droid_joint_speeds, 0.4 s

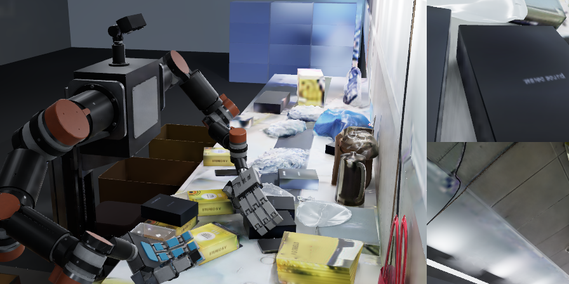R joints 124 -27 44 59 -50 81 118, 420 -534 242, 81 34 47, 28 -94 19, 140, tips -102 -35 149, -164 -201 127, -133 -217 126, -105 -236 123. L joints -126 -78 -30 72 59 21 127, 481 101 43, 57 23 -79, 64 -72 26, 141, tips -105 38 147, -156 203 128, -125 218 128, -94 233 128. Camera 777 -1697 908, -24 92 -30, 97 25 0

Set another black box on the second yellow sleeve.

[0.00, 0.00, 0.00, 0.00, 0.00, 0.00, 0.00, 0.00, 0.000, 0.000, 0.000, 0.000, 0.000, 0.000, 0.000, 0.000, 0.000, 0.000, 0.000, 0.000, 0.00, 0.00, -0.04, -0.03, -0.01, 0.05, 0.02, 0.02, 0.000, 0.000, 0.000, 0.000, 0.000, 0.000, 0.000, 0.000, 0.000, 0.000, 0.000, 0.000]
